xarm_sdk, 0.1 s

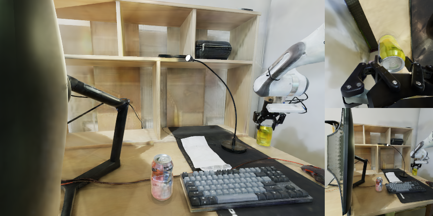R 759 -313 101, 24 -10 -97, 38 93 0, 69. Camera 129 380 339, 97 -17 -16, -17 -99 0
arm.set_servo_cartesian([758.7, -313.2, 101.2, -179.9, 14.8, 157.9])
arm.set_gripper_position(663)

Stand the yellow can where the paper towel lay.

arm.set_servo_cartesian([758.7, -313.4, 101.3, -179.9, 14.8, 157.4])
arm.set_gripper_position(612)
